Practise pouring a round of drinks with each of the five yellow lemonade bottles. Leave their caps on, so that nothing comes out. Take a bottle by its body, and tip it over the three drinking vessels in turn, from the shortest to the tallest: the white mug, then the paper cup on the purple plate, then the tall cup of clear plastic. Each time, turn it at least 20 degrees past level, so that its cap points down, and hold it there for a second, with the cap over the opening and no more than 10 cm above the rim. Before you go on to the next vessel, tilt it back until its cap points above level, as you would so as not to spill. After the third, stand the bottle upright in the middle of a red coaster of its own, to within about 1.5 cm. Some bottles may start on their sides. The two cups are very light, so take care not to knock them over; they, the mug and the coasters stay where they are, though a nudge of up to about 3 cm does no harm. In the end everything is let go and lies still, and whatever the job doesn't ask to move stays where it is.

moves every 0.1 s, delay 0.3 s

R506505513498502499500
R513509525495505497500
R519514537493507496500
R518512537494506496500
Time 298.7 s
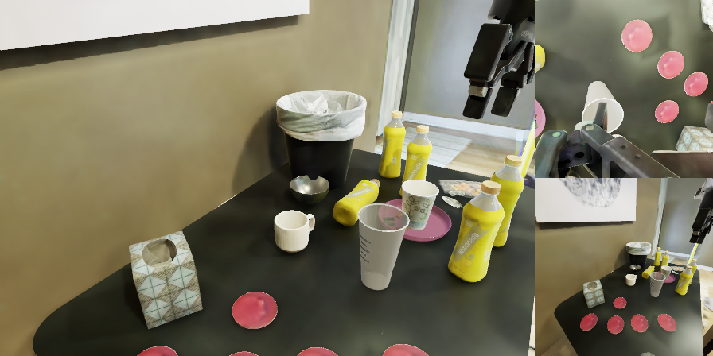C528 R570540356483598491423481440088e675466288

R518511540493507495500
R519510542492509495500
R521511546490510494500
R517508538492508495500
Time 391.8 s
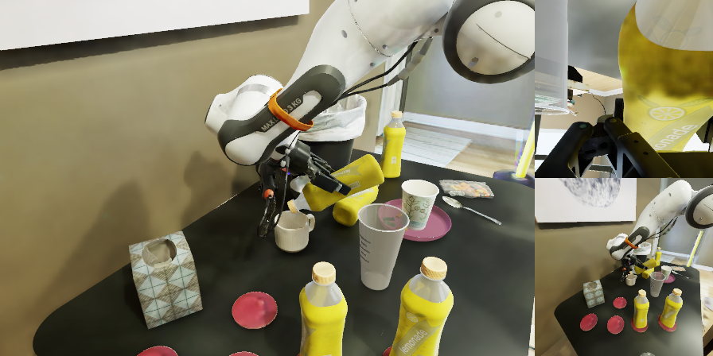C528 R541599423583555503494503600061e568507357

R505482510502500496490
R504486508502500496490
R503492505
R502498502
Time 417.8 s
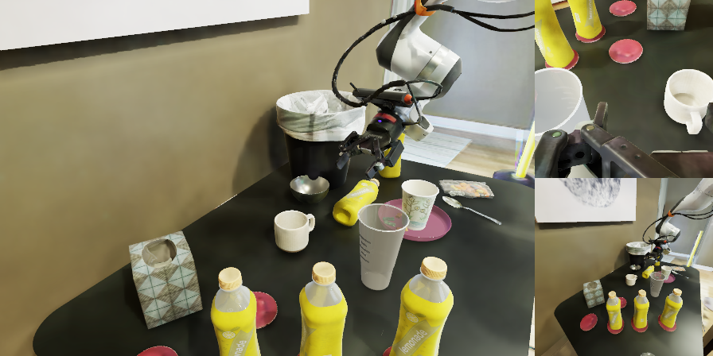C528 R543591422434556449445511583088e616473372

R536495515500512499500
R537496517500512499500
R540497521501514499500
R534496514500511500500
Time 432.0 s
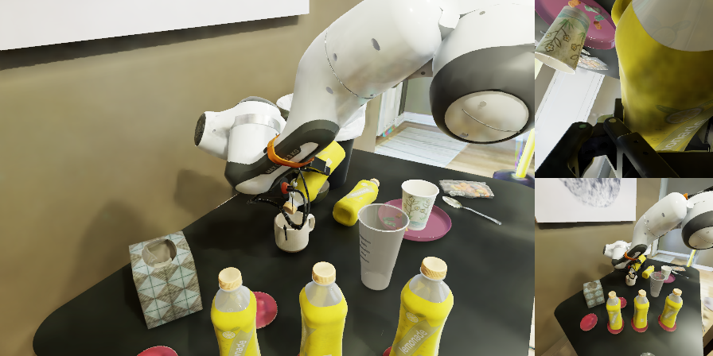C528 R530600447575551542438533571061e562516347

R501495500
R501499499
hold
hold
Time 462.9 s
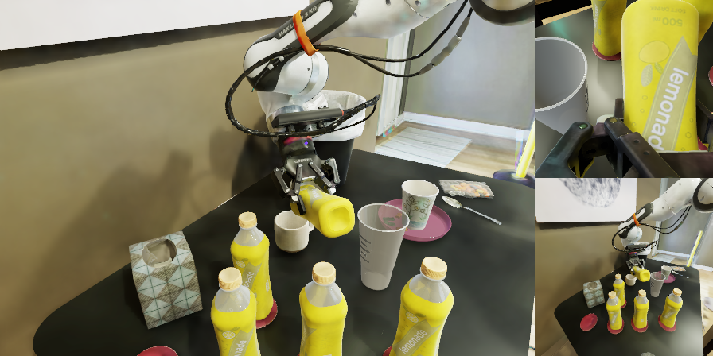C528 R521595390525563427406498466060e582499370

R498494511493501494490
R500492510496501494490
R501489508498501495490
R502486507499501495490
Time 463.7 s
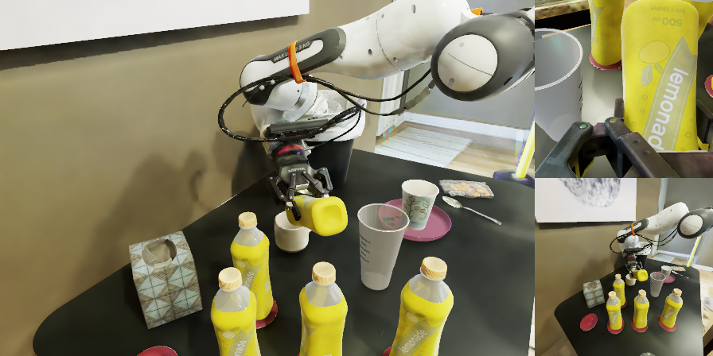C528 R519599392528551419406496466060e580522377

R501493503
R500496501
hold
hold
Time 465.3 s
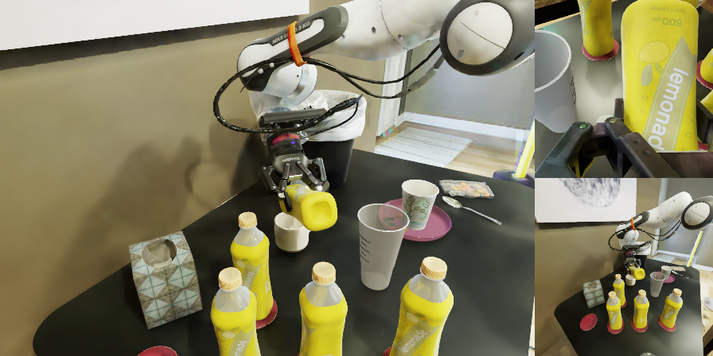C528 R514593395522563426405497470060e581509373

R569510475515496499490
R566521472506496496490
R559518480510496499490
R555498498514496501490
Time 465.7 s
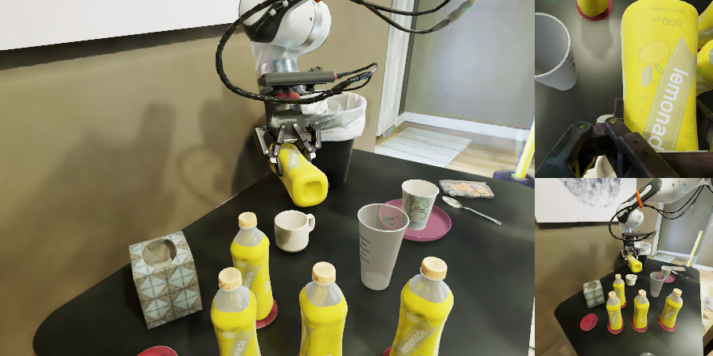C528 R512579400513584448405496469060e587482362

R560476507516496500490
R564466508515496499490
R565467509514497498490
R563474508513498497490
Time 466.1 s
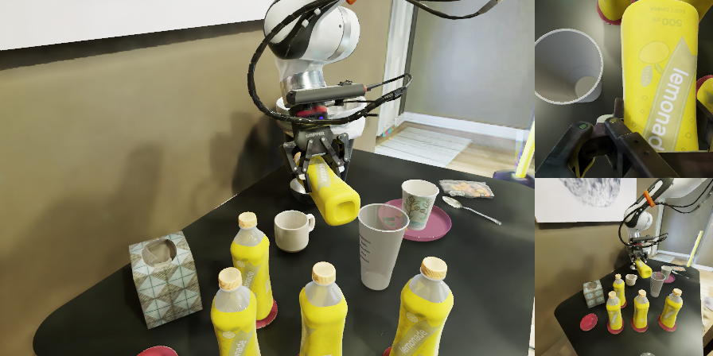C528 R526584395516587453405501469060e594471354

R550484505511498497490
R549493505510498496490
R550498506510499495490
R555500508510499494490
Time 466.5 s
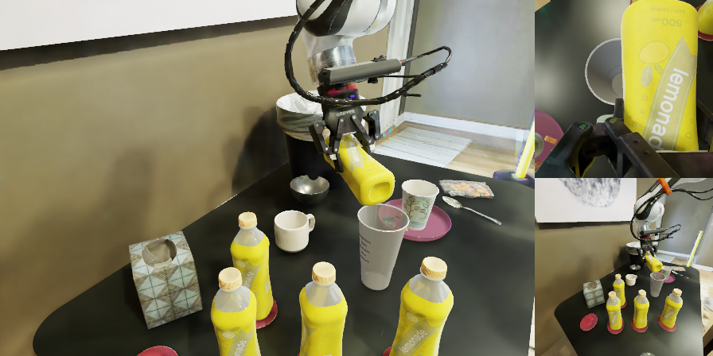C528 R541575398519591462405507469060e604462347

R546500507509498496490
R547501508508498495490
R549502508507498495490
R554504510506499494490
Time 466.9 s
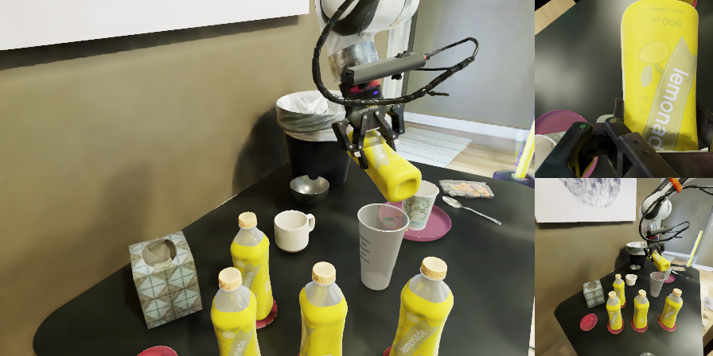C528 R554575399524591467405515471060e610458344

R545503509505498495490
R546504509503498495490
R547505509502497494490
R552507510500497493490
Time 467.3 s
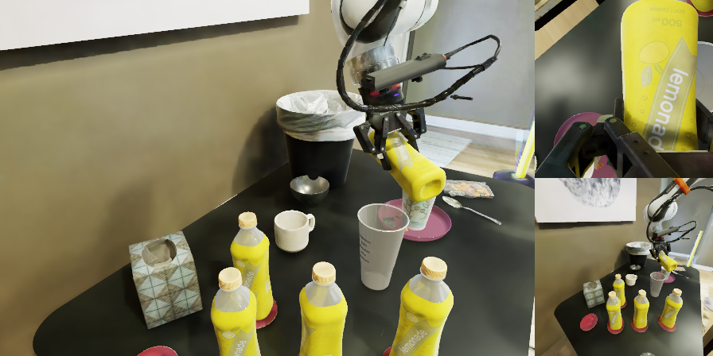C528 R566577401530590470406522473060e613457343

R545505508500497494490
R547503509499497495490
R549503509497496494490
R553502510496495494490
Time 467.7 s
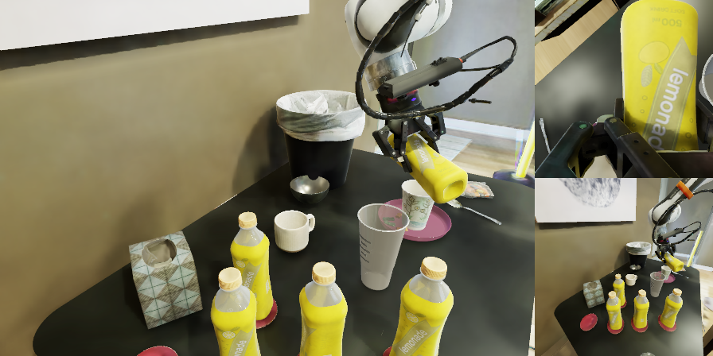C528 R577579404535588469407528475060e615456343

R545502509496494495490
R541502508489494495490
R536502506483494494490
R528502507485494495490
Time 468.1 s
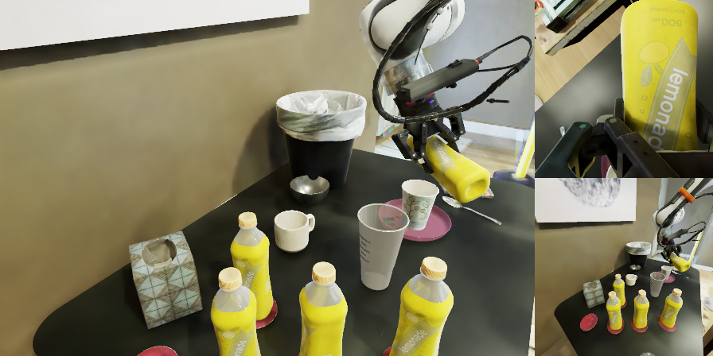C528 R589581406540585466409533476060e616457345

R523503512482495494490
R519504513480495494490
R514502512482496496490
R511504514481496496490
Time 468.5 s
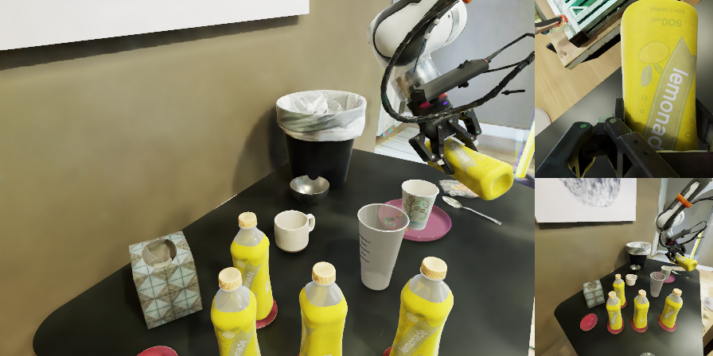C528 R598582405545578456411535471060e614459350

R509503514481497496490
R508502514481497496490
R505503515481498497490
R504504516481498497490
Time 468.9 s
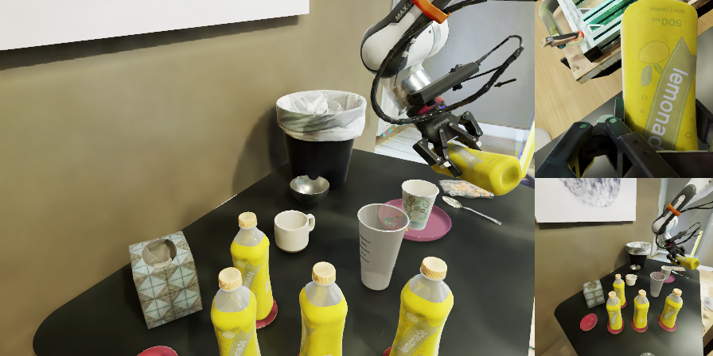C528 R603583407550566445414535464060e608466358

R502504516481498497490
R501504514485498498490
R500503512490498499490
R500500509494498501490
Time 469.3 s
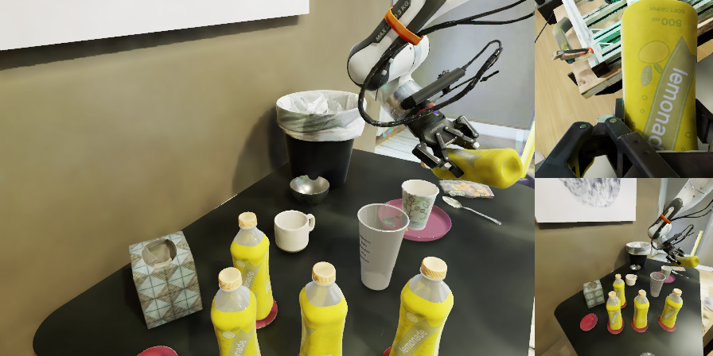C528 R604584408554553434416533458060e602475367

R500497507496498502490
R500494506497499502490
R501494505498499503490
R502496504
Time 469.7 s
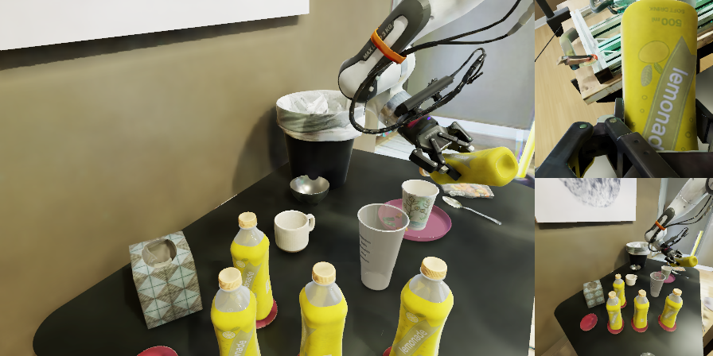C528 R604586410556545430417532454060e599483372

R502499502
R502500500
hold
hold
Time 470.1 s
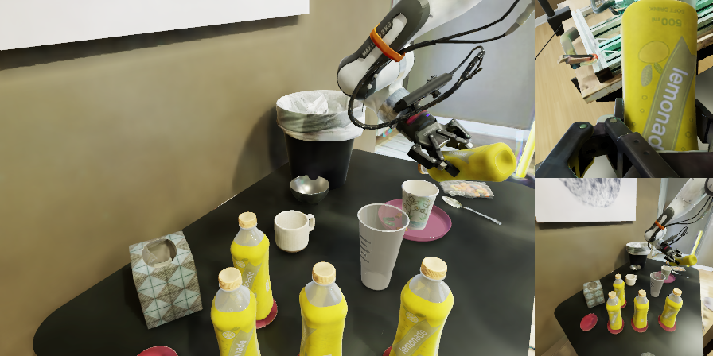C528 R604584412555545430416529454060e599483373

hold
hold
R502500499
R502499499
R502499499
R502499499
R502499499
R502499499
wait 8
R500497496508500502490
R500496491516499505490
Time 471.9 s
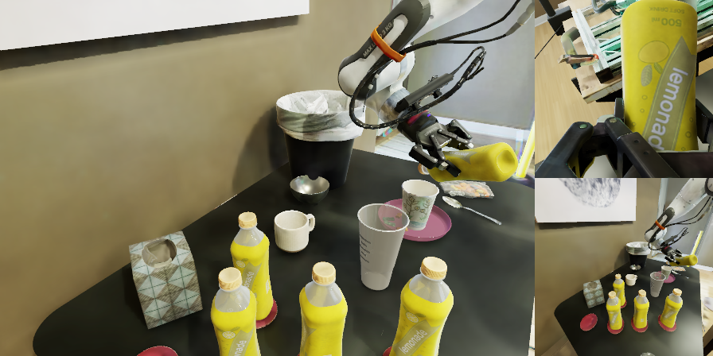C528 R604584412555545430416529453060e599482373

R497494487523499508490
R496490481527500510490
R493488476528500511490
R492489473529500511490
R489491471528500511490
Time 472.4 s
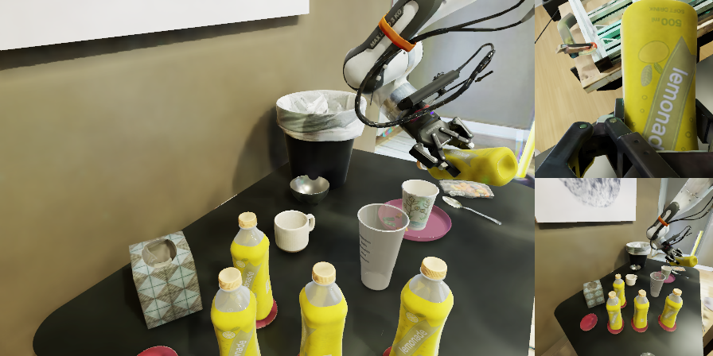C528 R604584411554556437416532456060e602475367

R486493471527500511490
R481491466522498510490
R478489463518496509490
R475486461515495508490
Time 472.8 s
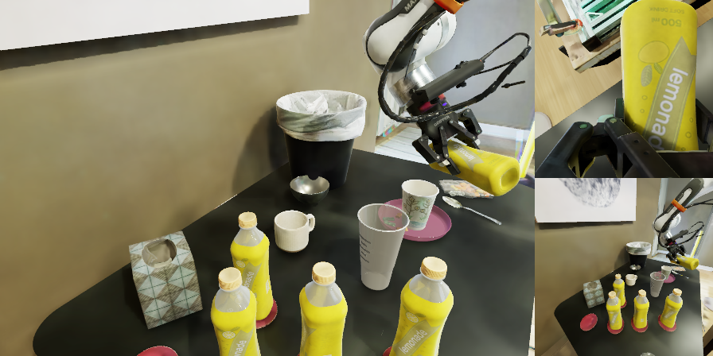C528 R600581405548575455413534464060e613460351

R479488470512496506490
R479488471509494505490
R478489471506492503490
R475489469504491502490
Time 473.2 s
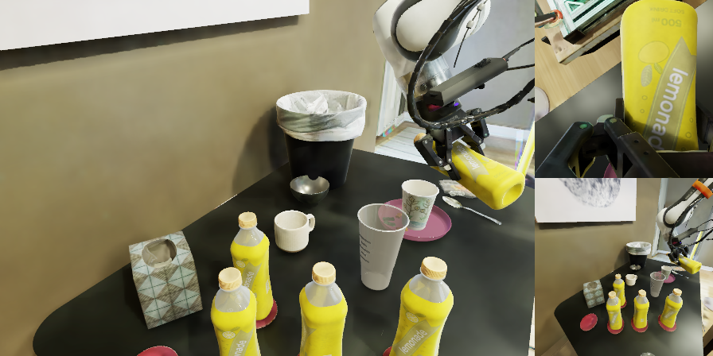C528 R594579394544585470412533466060e624453337

R477491476503493501490
R476492475499492499490
R475491472496492498490
R472491469493492496490
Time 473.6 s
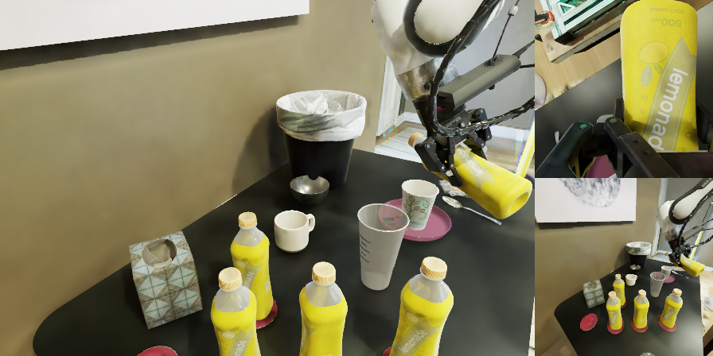C528 R588576383544587478415533459060e630450329

R473491472493494497490
R472492474487497494490
R474493479483500492490
R476496486483501492490
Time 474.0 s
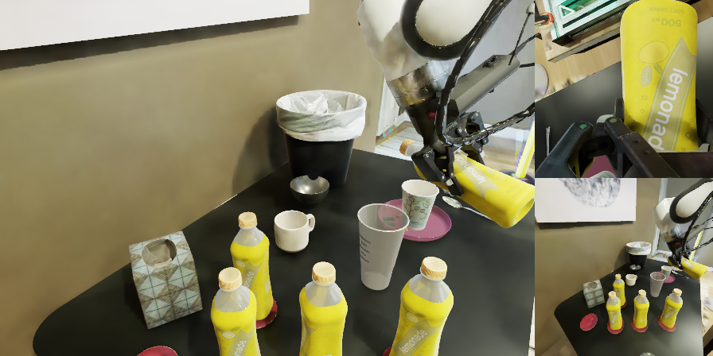C528 R583574375549585481421535450060e629450327

R474499490481501490490
R474500492480501490490
R474500493481502490490
R473500495480502490490
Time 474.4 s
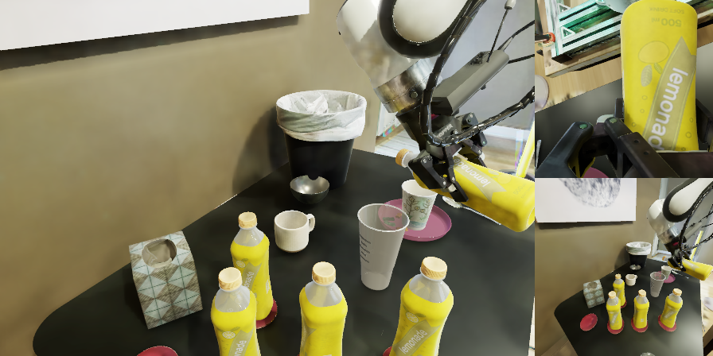C528 R580572367556579474424535445060e624451329

R474500497479502489490
R475500499480501490490
R475501503479502489490
R475502505477502489490
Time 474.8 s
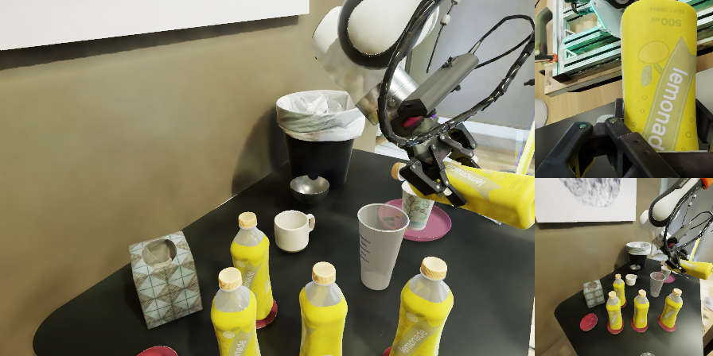C528 R578571364564567463428534440060e613455335

R476502506480503491490
R478504507485503494490
R481504505490503497490
R483502503493503500490
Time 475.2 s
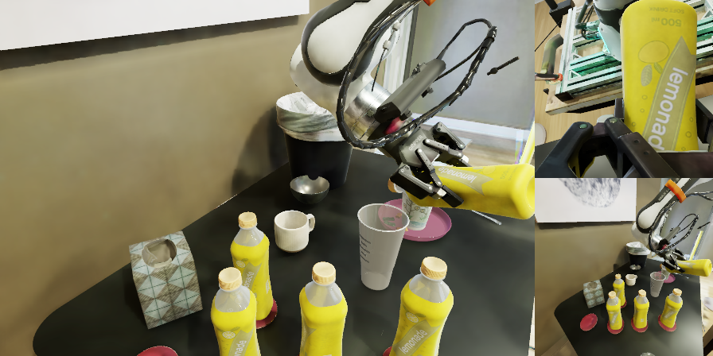C528 R576570363571552453433532434060e602461342

R485500501494503501490
R486499500495503502490
R488500501496502501490
R492502502
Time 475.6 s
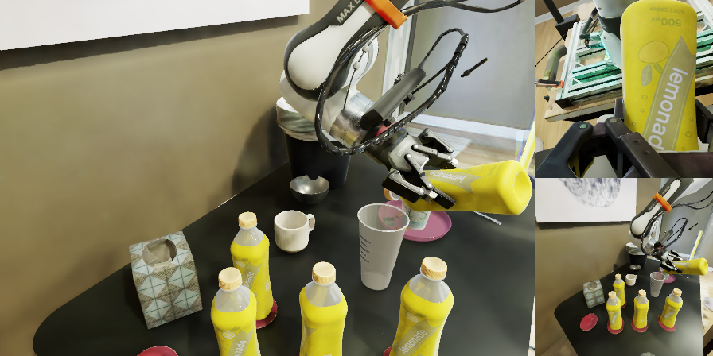C528 R574571364574545450434531432060e596466346

R495502501
R498502500
hold
hold
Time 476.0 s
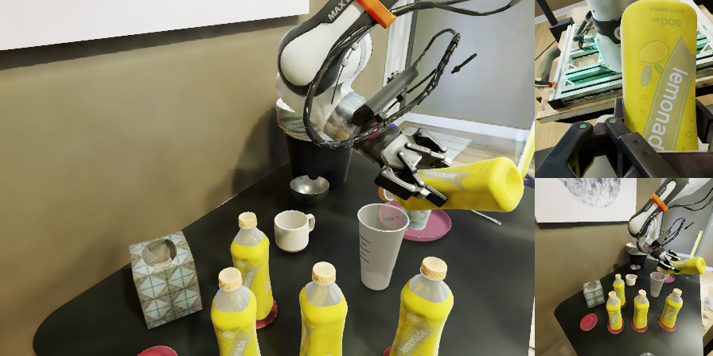C528 R571571365572544446432528432060e595467348

R501499500
R502498500
R502499500
R502499500
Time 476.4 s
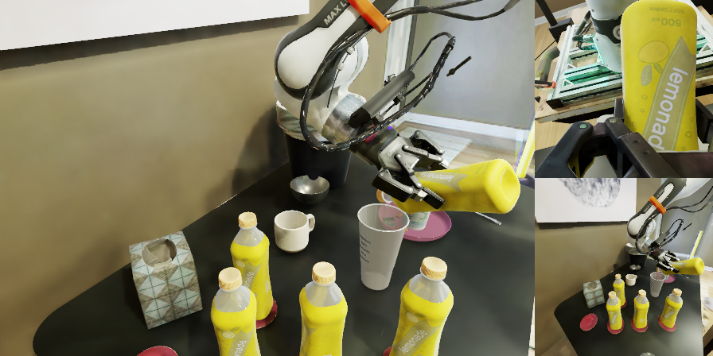C528 R570571365572544446432527432060e594468348

R502499500
R502499500
R502499500
R502499500
R502499500
R502499500
R502499500
R502499500
R502500499
R502500499
R502501500
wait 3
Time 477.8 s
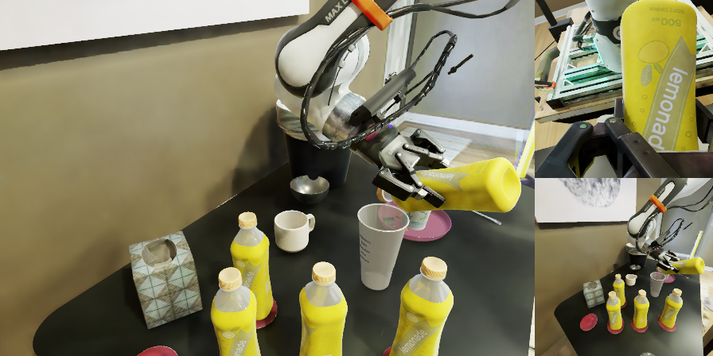C528 R571571365572544446432527432060e594468348

hold
R500497498508500505490
R501493495515500509490
R499489493520500513490
R498485490524500516490
R493484489525499517490
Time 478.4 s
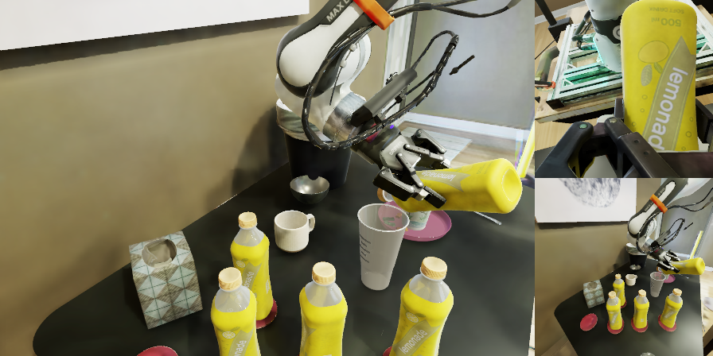C528 R571571365571546447432528433060e596466347

R490485489526499517490
R484487491525499516490
R479489492525499516490
R469490494522500515490
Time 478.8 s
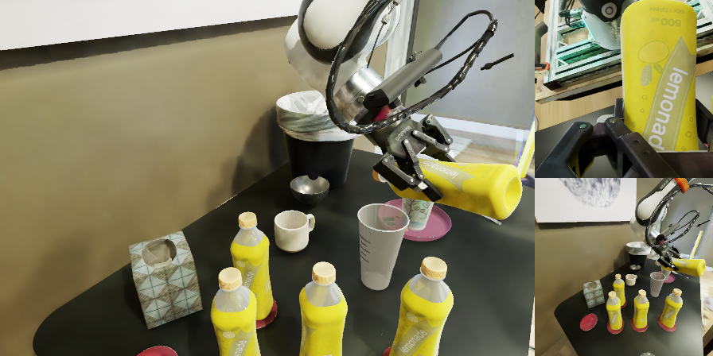C528 R568568363563566458427531440060e607458338

R461489494519500513490
R463491496514500511490
R459491499514500511490
R455491502516501513490
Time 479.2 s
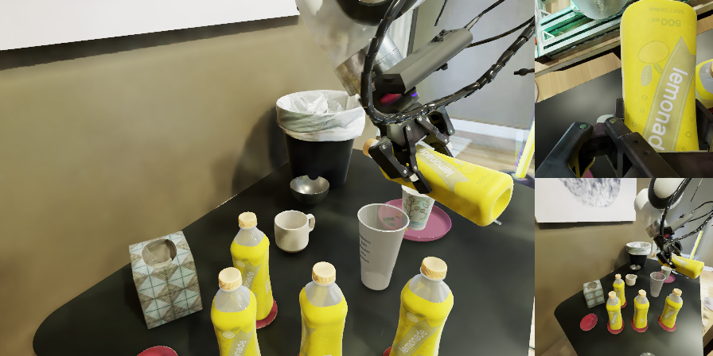C528 R561563361551582475422532447060e620452329

R461492503514501511490
R458490502515501512490
R455489503517501514490
R462491503514501512490
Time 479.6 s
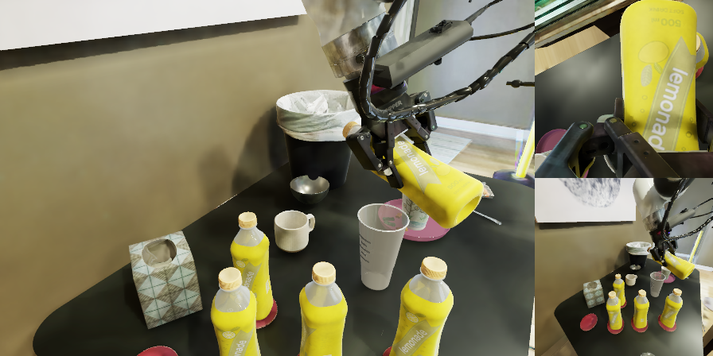C528 R550561360540590486417530452060e623451325

R459490503515501513490
R457490503516501513490
R462492503514501511490
R459492502515501512490
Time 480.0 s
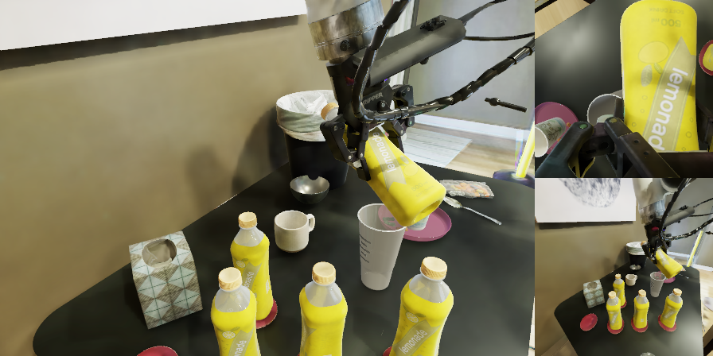C528 R539558361529596499413525458060e625450323

R455492503516501513490
R460493503514501512490
R457493502514501512490
R453494502515501512490
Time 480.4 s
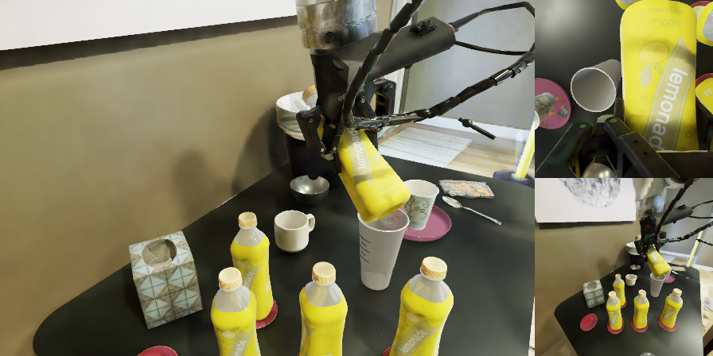C528 R529555362517598513410521463060e626450322

R455496502513501511490
R451499501513501511490
R445500501514502511490
R444501502514502511490
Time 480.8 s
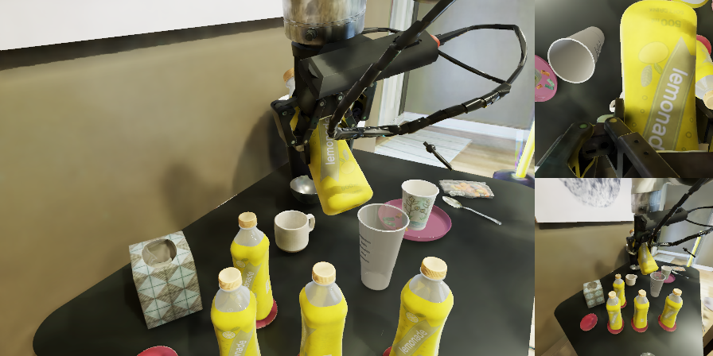C528 R518552364506596527407515467060e625450321

R439503499513502510490
R436506498513501510490
R433507497513501510490
R446508497509501508490
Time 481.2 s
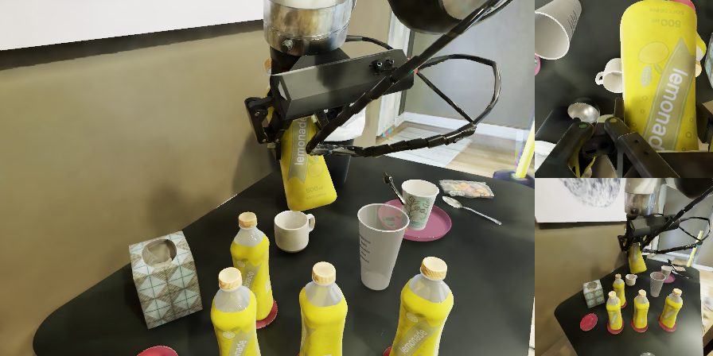C528 R507550365496591542405509471060e622451321

R445512495508501507490
R444514494509501507490
R438516492510501507490
R447515491508501506490
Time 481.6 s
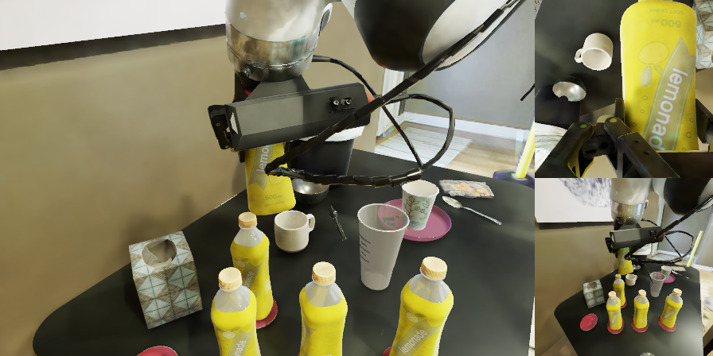C528 R495551364489584553403504474060e613453323

R448520490508501504490
R449523489509501504490
R446526488510502504490
R455523489508502503490
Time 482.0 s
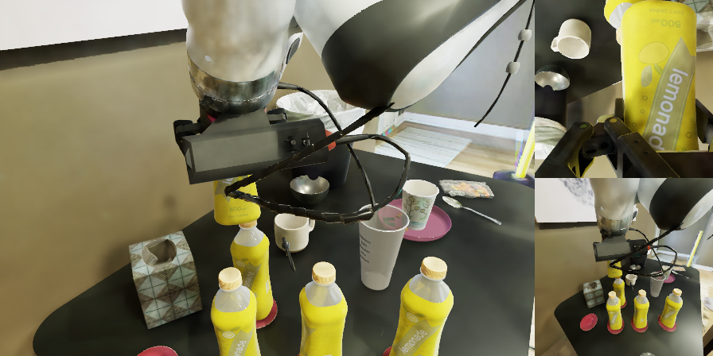C528 R483554363484578561403499475060e604457324

R455528488507502502490
R456531488508501502490
R453534487509501502490
R461530489507501501490
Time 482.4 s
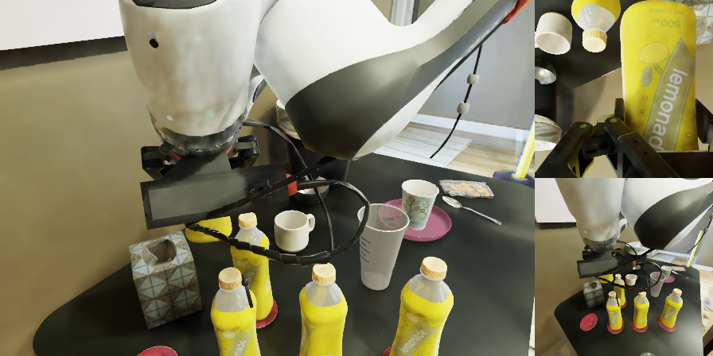C528 R473559360482572567403497477060e594462324

R462534487507501500490
R462537486507501500490
R460541485508501500490
R466536487506500500490
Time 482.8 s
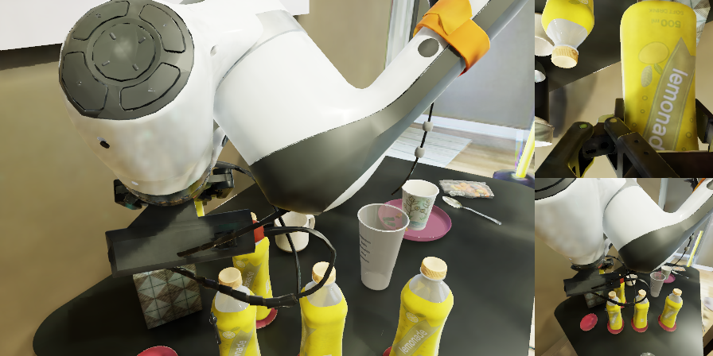C528 R464566356481567572403497477060e584469323

R468540487506500500490
R469542487506500499490
R468545486506500499490
R473539488505500499490
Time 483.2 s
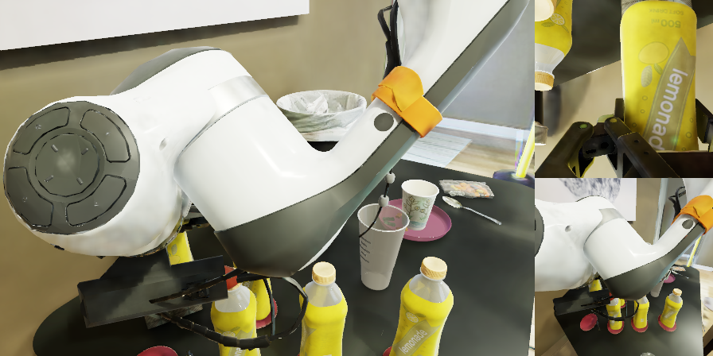C528 R457575352481563575403497477060e575478321

R474543488505500499490
R476546488506500499490
R476550488506500498490
R479543489505500498490
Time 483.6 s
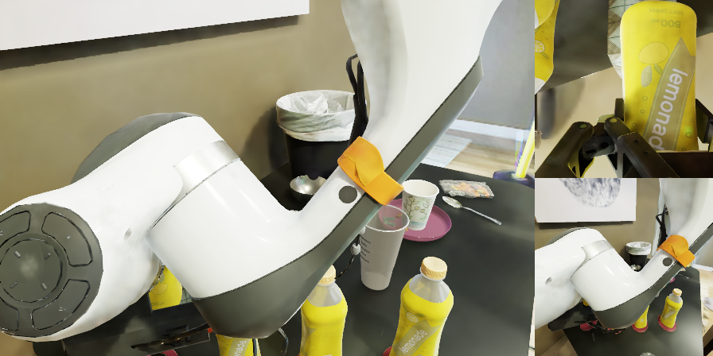C528 R452584349481560577403499477060e568487318

R481546490505499498490
R482547491505499498490
R484545493504499498490
R486544494504499498490
